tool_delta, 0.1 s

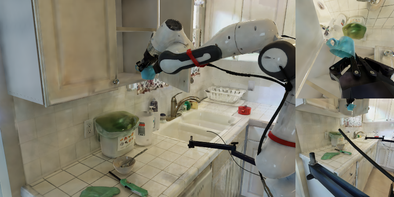R -31 163 1226, -39 60 70, -73 25 -63, 8. Camera 736, 0 25 97, 100 0 0

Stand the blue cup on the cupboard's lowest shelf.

R493495494499499499492
